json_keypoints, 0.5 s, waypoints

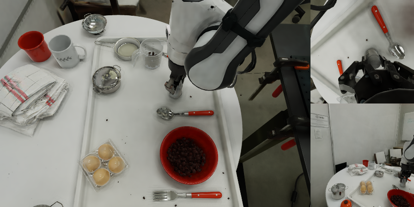R 514 -62 51, 1 0 -100, 51 86 1, 40. Camera 567 308 645, 2 -45 -89, -100 -5 0
{"arm": {"points": [513.9, -61.9, 171.1, 499.2, -87.3, 51.0, 529.7, -35.7, 51.3]}}

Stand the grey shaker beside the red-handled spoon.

{"arm": {"points": [577.5, -59.8, 211.3, 572.5, -68.1, 91.3, 582.7, -50.8, 91.4]}}
